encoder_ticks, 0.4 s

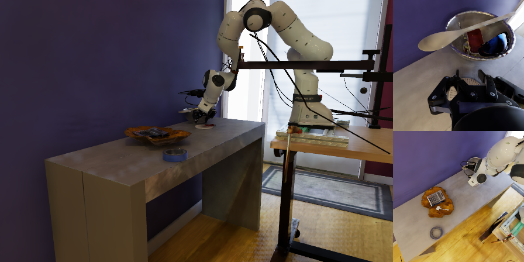R joints 47 46 -40 -121 -101 171 -17, 574 20 26, 51 -44 -74, -65 -76 0, 60. Camera -186 1512 336, 46 -86 -22, -88 -47 1
2586,2576,1591,668,893,3991,1860,60

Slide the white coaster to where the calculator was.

2581,2602,1597,692,888,3995,1882,60
